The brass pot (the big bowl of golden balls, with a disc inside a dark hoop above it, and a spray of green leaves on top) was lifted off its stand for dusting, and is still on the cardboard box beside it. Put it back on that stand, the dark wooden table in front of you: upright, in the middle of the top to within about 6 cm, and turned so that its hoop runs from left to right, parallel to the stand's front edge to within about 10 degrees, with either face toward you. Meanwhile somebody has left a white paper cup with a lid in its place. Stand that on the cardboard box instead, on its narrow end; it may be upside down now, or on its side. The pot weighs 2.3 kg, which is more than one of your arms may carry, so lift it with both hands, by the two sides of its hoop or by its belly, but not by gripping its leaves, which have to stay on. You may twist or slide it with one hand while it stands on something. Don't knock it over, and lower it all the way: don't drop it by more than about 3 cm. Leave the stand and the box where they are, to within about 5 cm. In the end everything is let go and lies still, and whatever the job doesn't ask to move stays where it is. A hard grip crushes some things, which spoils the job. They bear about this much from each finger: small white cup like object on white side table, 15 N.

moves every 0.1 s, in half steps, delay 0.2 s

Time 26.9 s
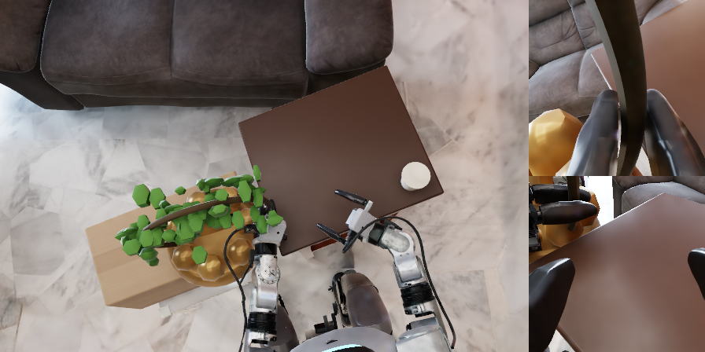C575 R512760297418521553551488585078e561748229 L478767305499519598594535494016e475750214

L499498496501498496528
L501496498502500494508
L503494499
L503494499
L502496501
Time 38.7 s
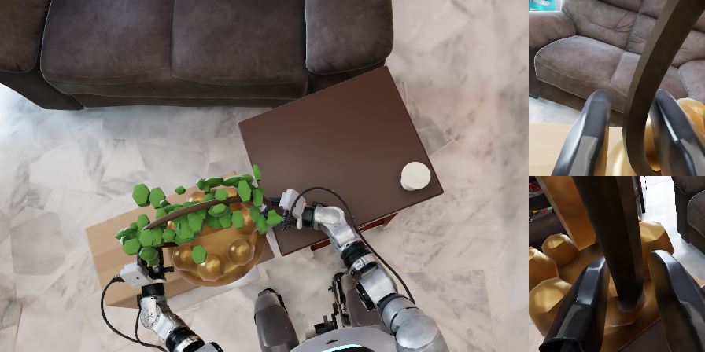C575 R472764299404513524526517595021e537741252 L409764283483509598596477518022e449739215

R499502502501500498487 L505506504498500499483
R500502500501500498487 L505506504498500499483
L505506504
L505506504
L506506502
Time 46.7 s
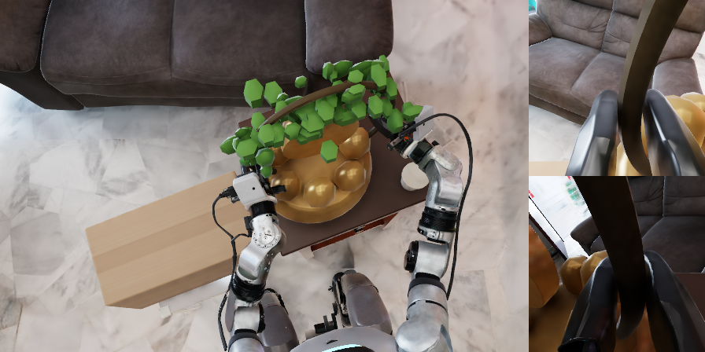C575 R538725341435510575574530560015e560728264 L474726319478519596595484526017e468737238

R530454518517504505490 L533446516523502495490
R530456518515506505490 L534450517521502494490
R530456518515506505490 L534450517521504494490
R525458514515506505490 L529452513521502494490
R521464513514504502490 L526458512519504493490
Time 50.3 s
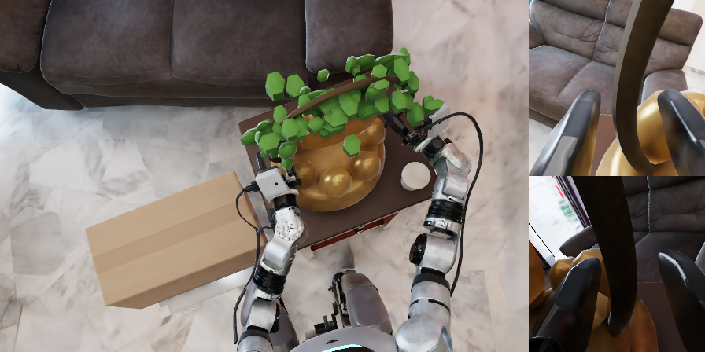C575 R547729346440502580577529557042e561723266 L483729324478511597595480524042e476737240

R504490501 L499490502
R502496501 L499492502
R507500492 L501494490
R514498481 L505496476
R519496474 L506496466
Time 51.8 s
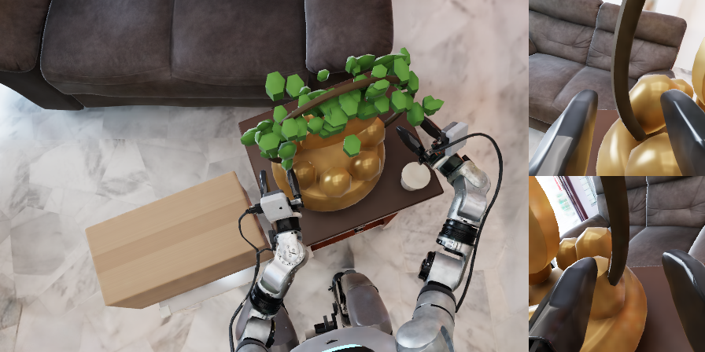C575 R555730336440505580578525557045e567731258 L486728313484505599597483517044e472743232

R517512478501502496500 L504510480506516514500
R519514479501502496500 L501512477506516514500
R517516478 L501514477506518514500
R517516478501500498500 L499514477507516513500
R517516478501500498516 L499512477507516513505
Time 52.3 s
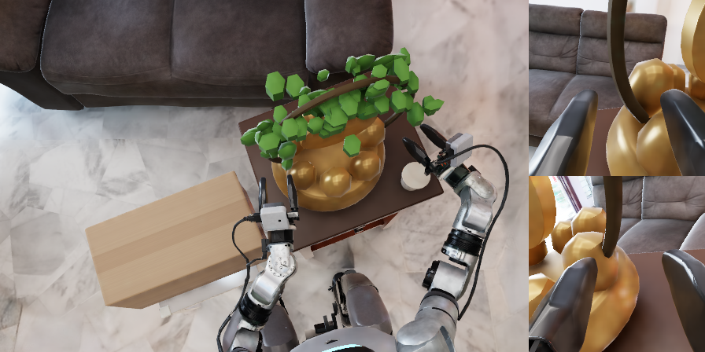C575 R559734332441509580579522557045e569734254 L486731308496501600600494504044e465744226

R515518478499500496516 L497514476506516514505
R517518478499502496509 L497514476505516516500
R515518478 L497514476504514514500
R515520478501502498518 L495514475504514514529
R515520478501502496518 L495514475504516514529
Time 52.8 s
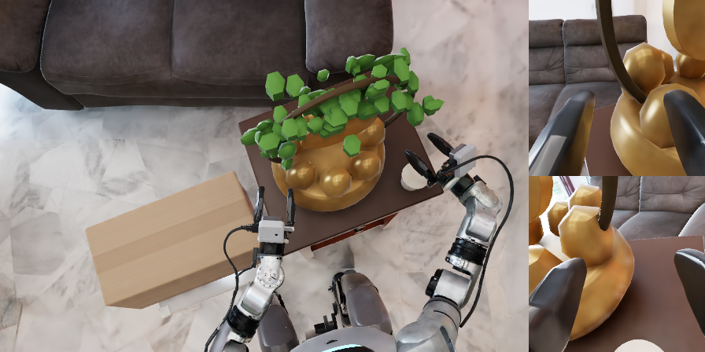C575 R561739327441512580580519557060e570736250 L486734303509497600599506491049e458744219

R515520478501502496510 L496514474506516514516
R515520478499502496500 L495512475507516513500
R515522478499502496500 L493514475504514514500
R515522478500502494500 L491516476503514516500
R517526478500504494500 L491518474503514516500
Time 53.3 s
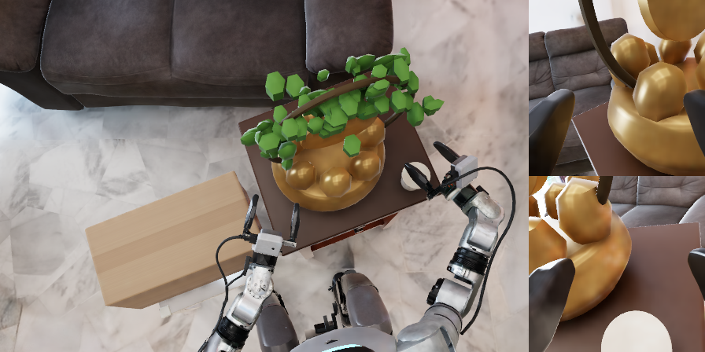C575 R564743323442514580581516556078e571738245 L486737298523495597596517479077e453742213

R517524478500504494500 L493518475504514514500
R517526478498504493500 L491518476502514515500
R516526476498504493500 L491518476502514515500
R516528476498504493500 L489518474503514516500
R515526478499504496500 L489518476503512516500
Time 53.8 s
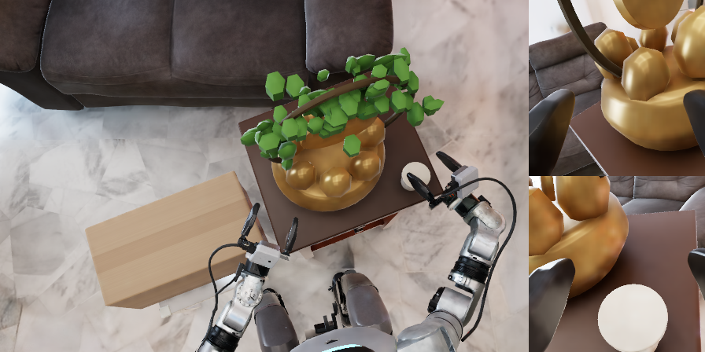C575 R566748318443517580582513556078e572740241 L486740292536496593590528467077e449739208

R515526478498504493500 L489518474503512516500
R515530478498504493500 L489518474501514517500
R517532478498504493500 L487518473501514517500
R515528479498504493500 L487518475502512515500
R515532479495504494500 L487518475502512515500
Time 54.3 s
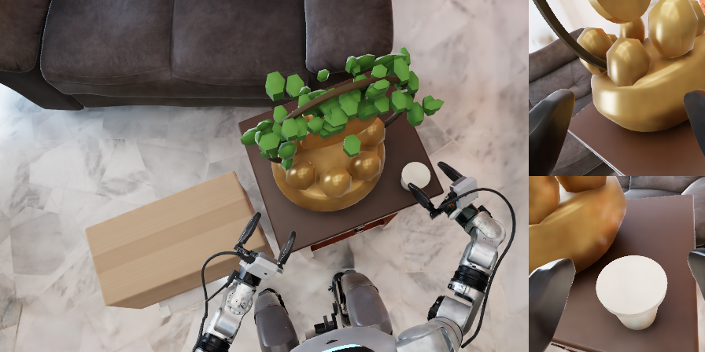C575 R567753314445521581583509555078e572741237 L486743286548498588581540457077e446736205

R515530479495504494500 L487518475502512515500
R514530481497504495500 L485518474502512515500
R512530483497504495500 L484516476502510513500
R511524487497504495500 L484512484501506511500
R511522487497504495500 L485510487501506511500
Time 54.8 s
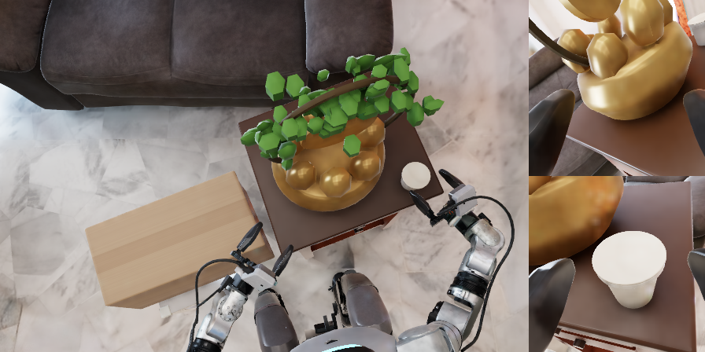C575 R568758311446524581584506554078e571742235 L485746280558502581570549449077e444733202

R511524487495504496500 L485512487501504511500
R511526487495504496500 L483512486501504511500
R511526487495504496500 L483512486501504509500
R508524488497504497500 L483510488500504508500
R508522488497504497500 L484510491500504508500
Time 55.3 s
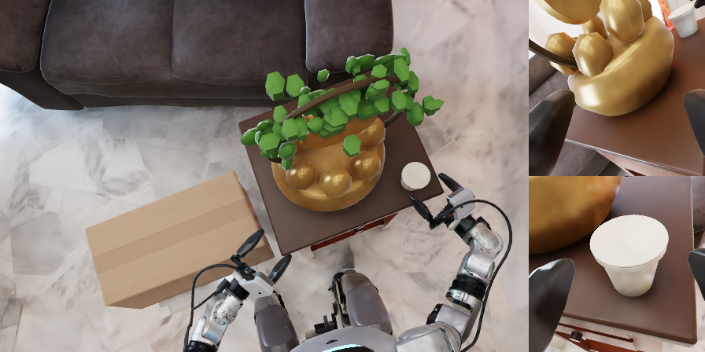C575 R569762310447526581584504553078e571743234 L485749277564505577562555444077e443732201

R507518490 L485508495
R510518488 L485508495501498504500
R509518490496504499500 L483506495500500506500
R507520490494504498500 L483508493500500506500
R507520490495504496500 L483508493500500506500
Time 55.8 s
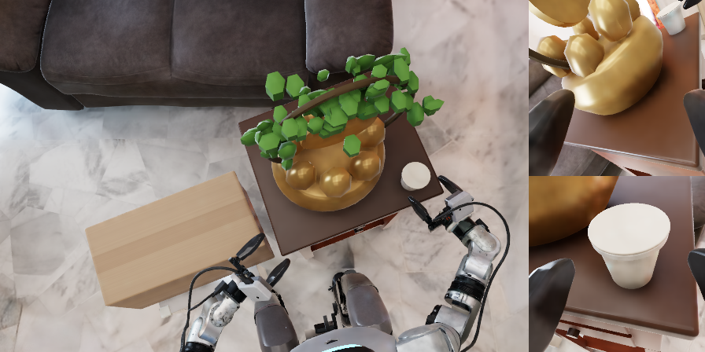C575 R569764309448526581585503553078e570743233 L485750274568507573557558442077e442731201

R508520488495504496500 L485508493500500506500
R508520488 L483508493500500506500
R507520490 L483508495498500506500
R507520490 L483508495498500506500
R507520492497504497500 L483508495498500506500
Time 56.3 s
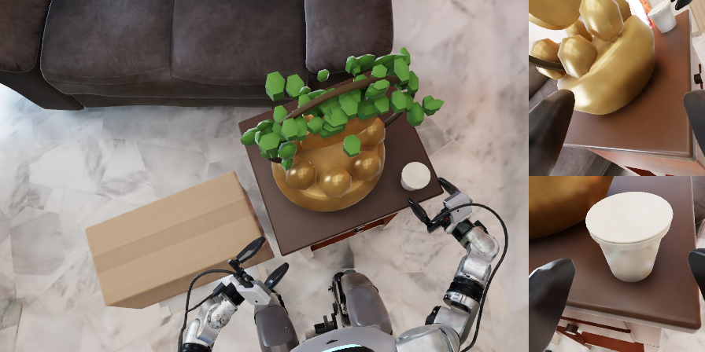C575 R569766309449528582585502552078e570743233 L485751272570509571552561440077e442730201

R507518492 L483506495500500506500
R507518492 L483506495500500506500
R507516492 L484506497
R507514492 L485504502
R506510494 L484502503
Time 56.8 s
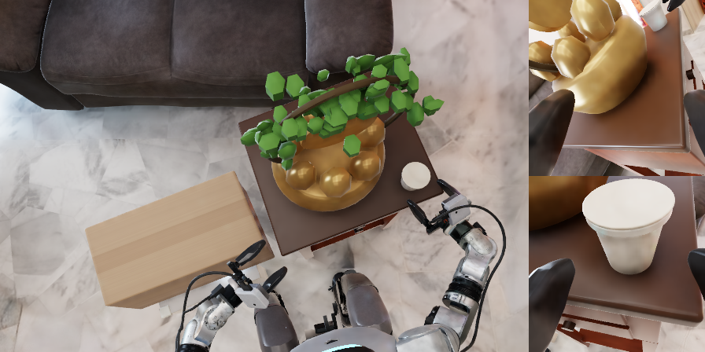C575 R569768308450529582586501552078e570744233 L484752270572511568548563439077e441730201

R504510493 L484502503
R504508493 L484502503
R507508492 L489502503
R506506494 L493500502
R504504495 L496500501
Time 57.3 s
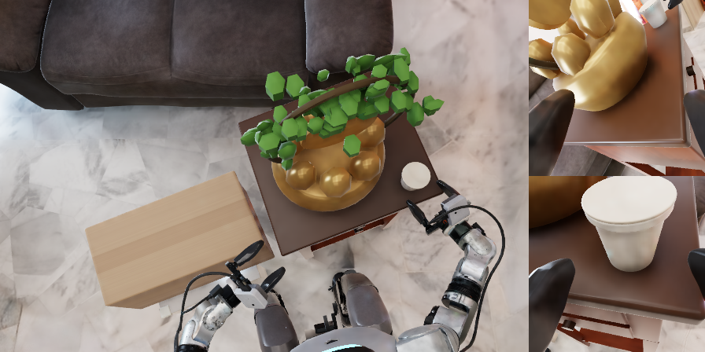C575 R569769308451530582586501551078e570744233 L483752270572512568547563439077e441729200

R505502497
hold
hold
hold
hold
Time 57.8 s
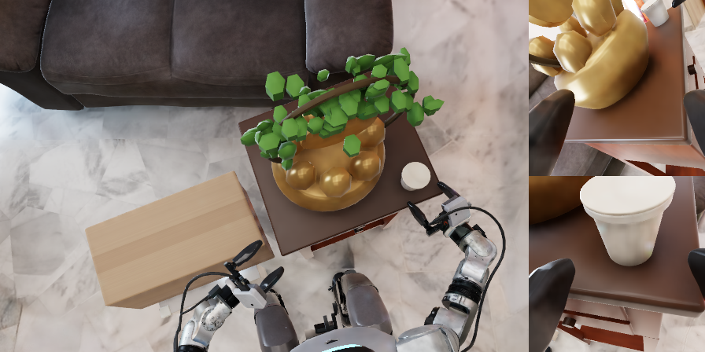C575 R570770307451530582586502551078e569744233 L483752271571512569548563439077e441729200

hold
R491504514
R484508531
R478514537
R477516533
R481516526
R483512522499498497496
R486510519
